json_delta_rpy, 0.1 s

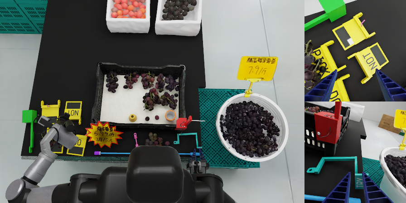R 196 -284 85, 97 -3 -24, 3 -97 26, 24. L 334 488 149, 41 43 -80, 87 -46 19, 78. Camera 79 -8 1394, 29 -1 -96, 1 -100 2

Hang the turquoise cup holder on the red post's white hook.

{"right": {"grip": 0.23}, "left": {"position": {"x": -20.0, "y": 16.9, "z": -5.3}, "rotation": {"roll": -4.2, "pitch": 2.5, "yaw": 2.0}}}
